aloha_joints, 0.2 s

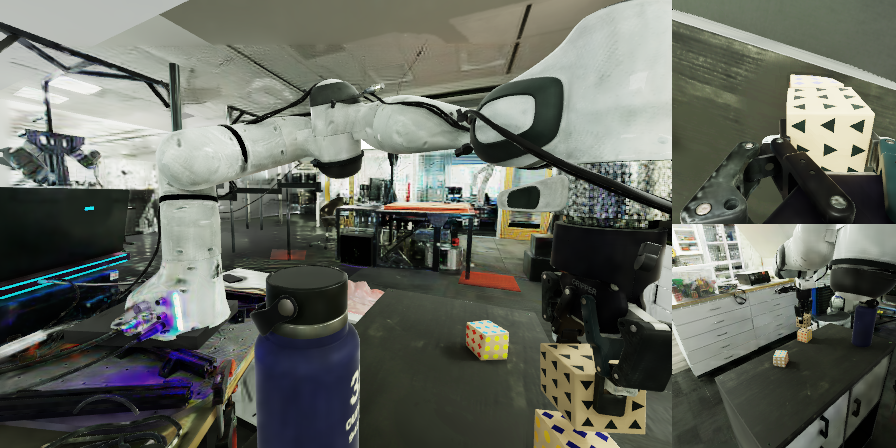R joints -144 -72 99 -102 75 102 124, 580 -261 478, 1 2 -100, -12 -99 -2, 57. Camera 346 -535 669, -8 99 -11, 100 8 0
[-2.513, -1.253, 1.730, -1.778, 1.312, 1.776, 2.160, 0.65]

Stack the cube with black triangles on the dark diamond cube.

[-2.502, -1.284, 1.706, -1.772, 1.313, 1.758, 2.179, 0.20]
